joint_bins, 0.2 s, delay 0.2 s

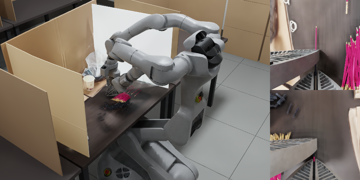R joints 19 2 -152 -54 79 -20 50, 589 -49 18, 0 11 -99, 100 0 0, 0. L joints -12 -2 128 -93 -98 57 44, 580 -9 23, 68 8 -73, -74 6 -68, 3. Camera -581 1275 1230, 49 -67 -56, -81 -59 0

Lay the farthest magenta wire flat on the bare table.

128 128 128 128 128 128 128 0 128 128 128 128 128 128 128 39
